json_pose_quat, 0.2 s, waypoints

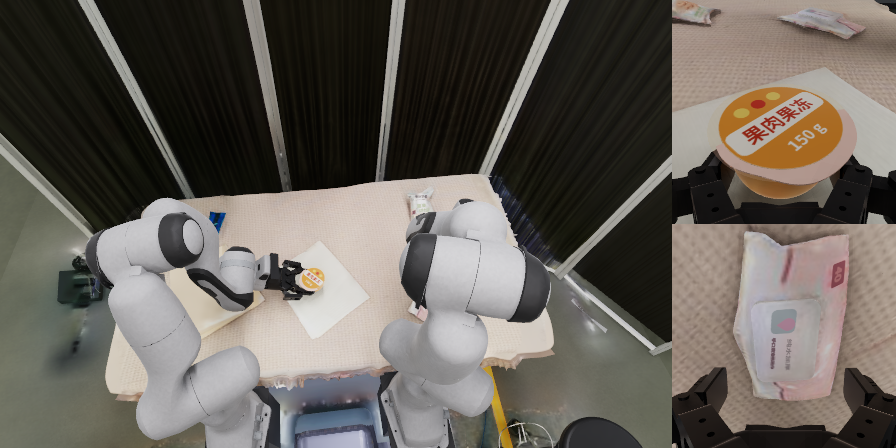R 297 -373 89, -20 16 -97, -63 -78 0, 79. L 372 21 34, -1 -91 -42, -100 0 2, 62. Camera -193 -41 1203, 56 -3 -83, -10 -99 -3
{"right": {"position": [0.297, -0.373, 0.089], "rotation": [0.043, -0.934, 0.332, 0.123], "gripper": 0.079}, "left": {"position": [0.372, 0.021, 0.034], "rotation": [0.386, 0.602, -0.591, 0.373], "gripper": 0.062}}

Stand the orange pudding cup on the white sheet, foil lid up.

{"right": {"position": [0.295, -0.373, 0.090], "rotation": [0.042, -0.934, 0.332, 0.124]}, "left": {"position": [0.371, 0.028, 0.035], "rotation": [0.386, 0.594, -0.592, 0.384], "gripper": 0.022}}
